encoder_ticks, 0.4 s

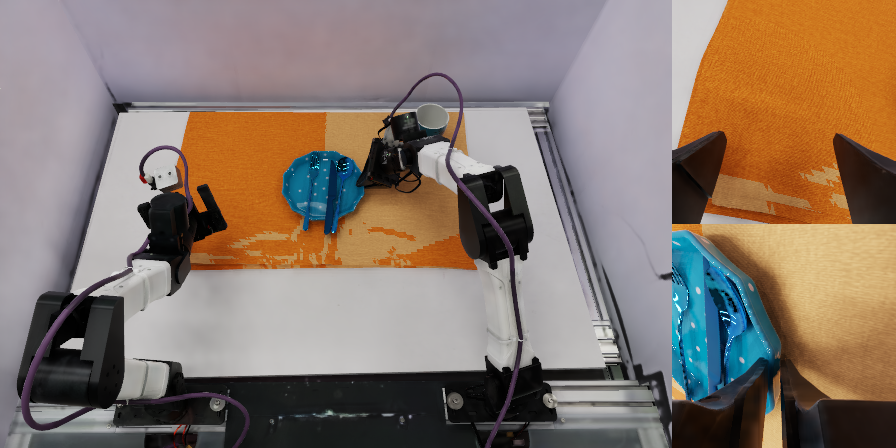R joints 17 135 101 -21 -20 30, 502 -70 28, 41 49 -77, 1 -84 -54, 8. L joints -5 78 28 21 -11 -19, 368 293 96, 87 11 -47, 23 -95 19, 85. Camera -168 11 964, 51 -1 -86, -1 -100 1
2245,3580,3197,1809,1819,2391,8,1989,2935,2370,2287,1923,1837,85

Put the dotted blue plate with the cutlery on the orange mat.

2243,3577,3182,1777,1788,2370,0,1989,2935,2370,2287,1923,1837,85
